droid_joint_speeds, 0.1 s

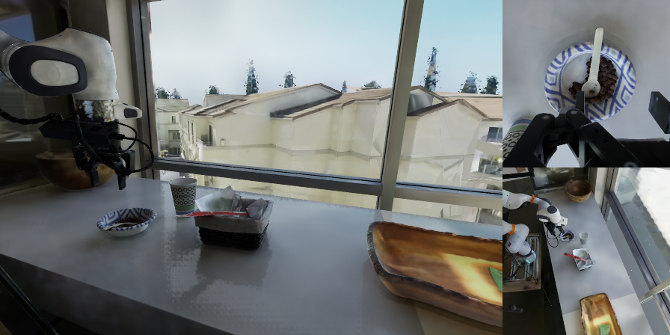R joints -22 -45 47 -162 47 127 -40, 332 150 151, 10 14 -98, -46 88 8, 66. Camera -7 -470 343, 84 49 -23, 51 -86 1

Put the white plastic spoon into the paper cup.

[0.02, -0.39, 0.26, -0.34, 0.34, -0.07, -0.03, 0.26]
